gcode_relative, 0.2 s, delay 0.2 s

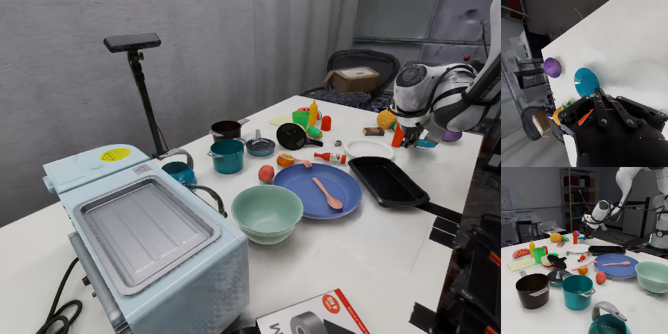R 437 -424 52, -9 -61 -78, 13 77 -62, 7. Camera 311 572 492, 57 -62 -54, -75 -66 -2

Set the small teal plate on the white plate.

G91 G1 X-0.1 Y0.3 Z0.4 A0.0 B0.0 C-0.2 S0.0
